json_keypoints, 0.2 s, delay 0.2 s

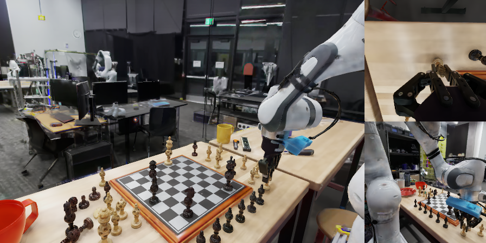R 308 -216 44, 0 -1 -100, 0 100 -1, 21. Camera 50 477 420, 70 -67 -25, -68 -73 4
{"arm": {"points": [308.4, -214.9, 164.2, 308.0, -236.1, 44.3, 308.1, -195.1, 44.0]}}

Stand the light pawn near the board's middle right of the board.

{"arm": {"points": [307.4, -215.0, 167.2, 306.9, -246.8, 47.4, 307.1, -184.5, 47.0]}}
